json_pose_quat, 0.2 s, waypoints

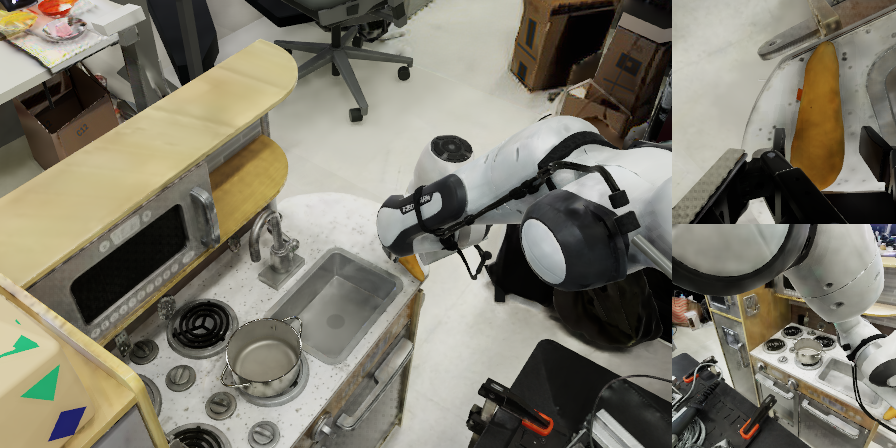R 671 -379 100, 23 -12 -97, 38 93 -2, 58. Camera 230 404 1045, 45 -56 -70, -78 -63 0
{"arm": {"position": [0.671, -0.379, 0.100], "rotation": [0.126, 0.190, 0.973, -0.036], "gripper": 0.058}}

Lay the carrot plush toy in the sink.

{"arm": {"position": [0.677, -0.384, 0.089], "rotation": [0.131, 0.182, 0.974, -0.038], "gripper": 0.014}}
